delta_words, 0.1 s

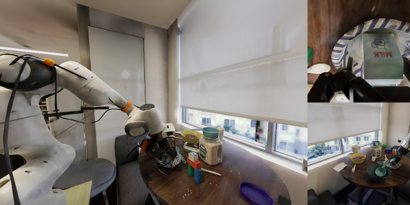R 78 357 547, 32 89 31, -69 0 72, 77. Camera 403, 0 7 100, 100 2 0

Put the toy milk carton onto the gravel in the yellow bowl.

R left 1 down 1 away 3 tipaway 0 close 1
